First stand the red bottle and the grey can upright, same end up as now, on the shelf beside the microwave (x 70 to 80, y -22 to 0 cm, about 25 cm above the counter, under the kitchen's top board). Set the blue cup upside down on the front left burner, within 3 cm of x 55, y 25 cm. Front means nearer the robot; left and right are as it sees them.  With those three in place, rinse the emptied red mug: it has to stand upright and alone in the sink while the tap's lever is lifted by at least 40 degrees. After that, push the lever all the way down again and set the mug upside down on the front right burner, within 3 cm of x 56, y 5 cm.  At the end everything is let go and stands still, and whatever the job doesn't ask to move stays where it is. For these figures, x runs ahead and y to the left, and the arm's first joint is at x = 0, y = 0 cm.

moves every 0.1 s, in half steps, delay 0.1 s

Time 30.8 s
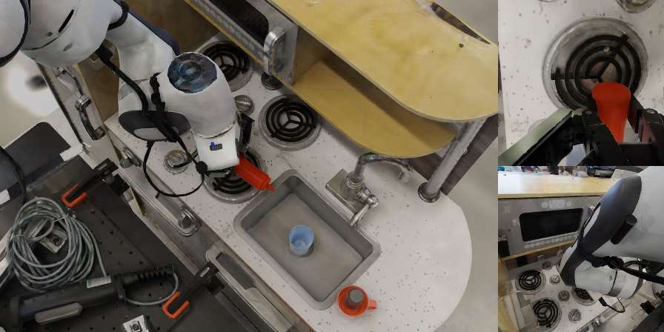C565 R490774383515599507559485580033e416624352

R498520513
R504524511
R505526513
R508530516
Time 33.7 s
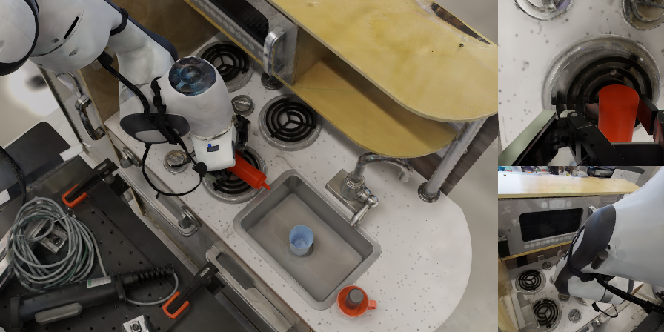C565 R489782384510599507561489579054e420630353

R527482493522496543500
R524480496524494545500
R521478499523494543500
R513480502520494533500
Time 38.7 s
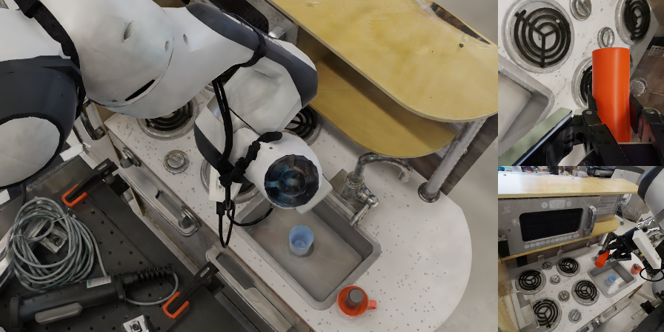C565 R508739378494579561498439579032e442597317

R453454432506476456490
R453456432504476456490
R451460433502476457490
R451460434501476455490
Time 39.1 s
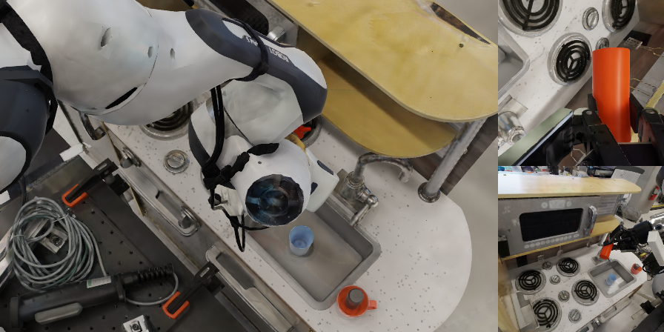C565 R512728377505573569472435571032e439592312

R450464437501478455490
R451468439501478455490
R454474442499480456490
R457478443499480456490
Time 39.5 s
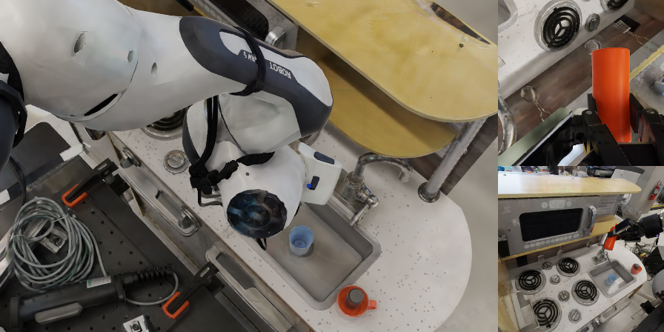C565 R516719376515565574448441562032e436588308

R460484446497482455490
R462490448494484453490
R466496451492486454490
R467500454492486452490
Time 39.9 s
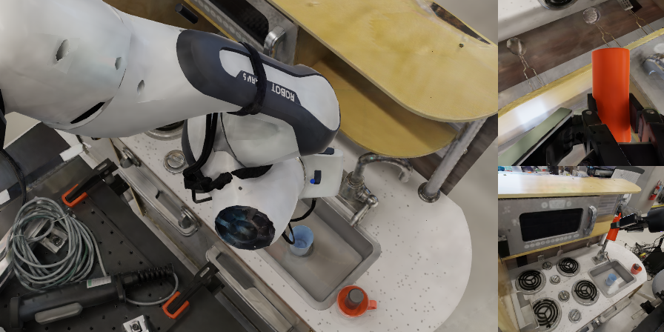C565 R521711377525556579428456554033e434586306

R470504457490488453490
R472510461490488453490
R476514468488490453490
R483518476488492455490
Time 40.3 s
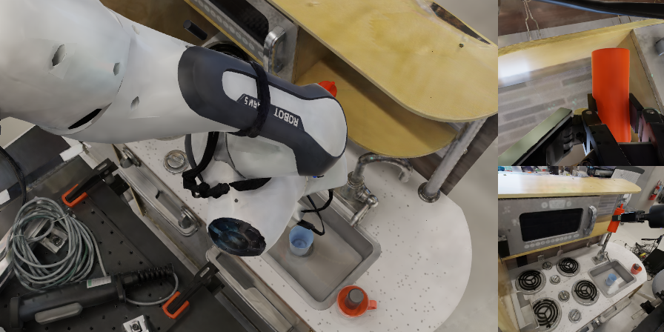C565 R527705378534546582415478548033e434586305

R490530489487494462490
R496542501485494469490
R500560519484496480490
R502574529484498491490
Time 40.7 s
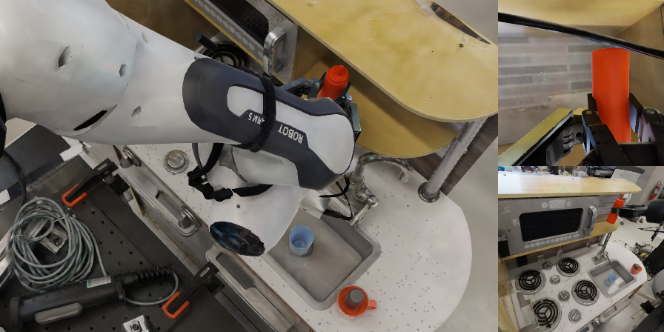C565 R533700382540536584410497544033e436588306

R493580524483502500490
R493580524484502503490
R491580518483504506490e505534556
R486582507484504508490e499530551
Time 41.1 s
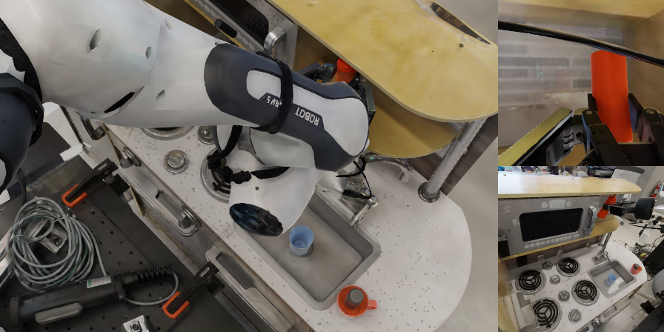C565 R539702391540534585409501542032e439592312

R482580498482506510490
R478576491485506512490
R474572480485508512490
R470574470485508512490
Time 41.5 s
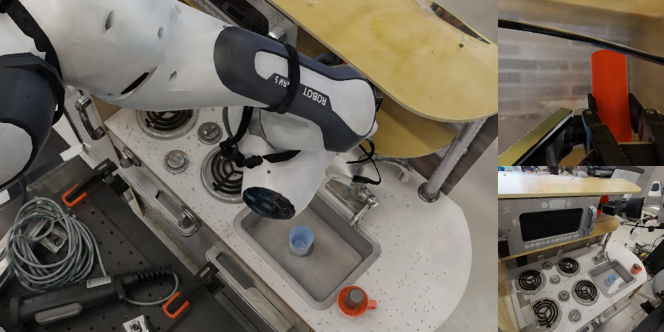C565 R541704396540534585409502542032e441596317

R469576466485508512490
R467580465483508512490
R465580466485508512490e485510531
R462578465486508514490e483510529
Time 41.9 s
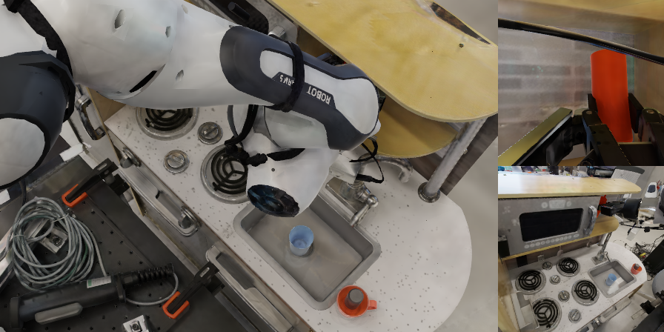C565 R543706397540534585409503542032e442598318

R460572465486508514490
R458566464486506514490
R461560461485508512490
R461558456487508511490
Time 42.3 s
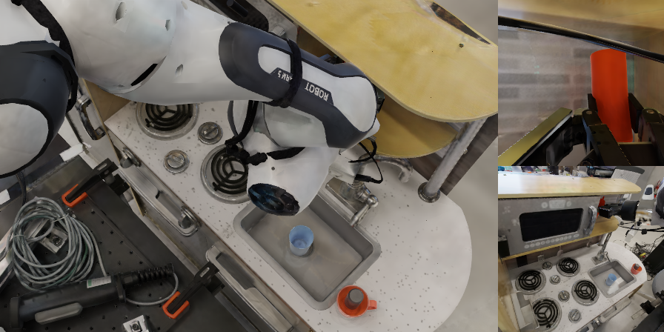C565 R543708398540535585409502542032e441600321

R461558456487508511490
R460556459487506511490
R462544465489506510490
R472528474492504507490
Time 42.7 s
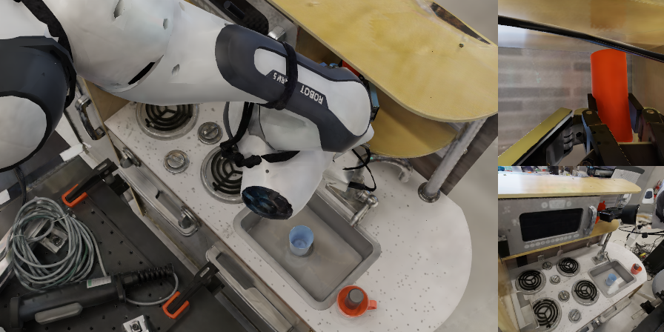C565 R540714395541540582410501544032e440600322

R481512483498502505490
R490500491
R493500492
R494500496
